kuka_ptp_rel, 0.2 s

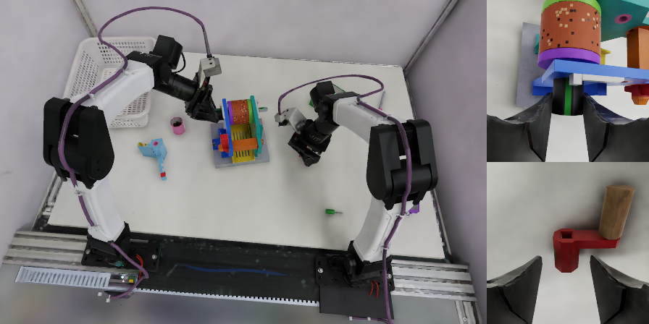R joints 15 111 76 -48 -14 -49, 338 -199 23, 4 26 -97, 90 -42 -7, 56. L joints -13 110 90 -48 54 41, 375 92 154, 5 -84 -53, -92 -25 30, 32. Camera -122 -14 829, 46 2 -89, 7 -100 1

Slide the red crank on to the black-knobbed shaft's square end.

R: PTP_REL {A1 0.00, A2 -0.05, A3 0.07, A4 -0.08, A5 0.00, A6 -0.01}
R: GRIP(54.7)
L: GRIP(0.0)
